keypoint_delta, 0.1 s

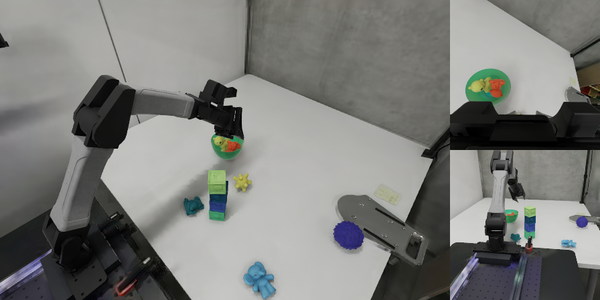R 43 525 622, 61 65 46, 78 -38 -49, 46. Camera 731, 0 69 73, 100 0 0

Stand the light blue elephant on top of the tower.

R510466470520482504508476508
